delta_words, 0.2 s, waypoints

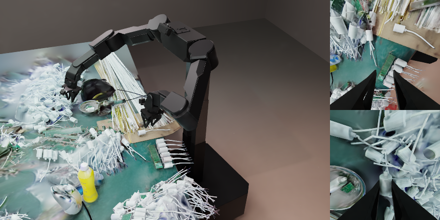R -575 1147 1788, -21 97 -7, -91 -17 38, 24. L -82 1062 1418, -22 98 -1, 77 18 62, 39. Base. Camera 1217, 0 56 83, 100 0 0

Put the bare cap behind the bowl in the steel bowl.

R right 9 up 3 away 3 tipaway 1 cw 6 tipright 2 close 6 L right 0 tipnear 1 ccw 1 open 1
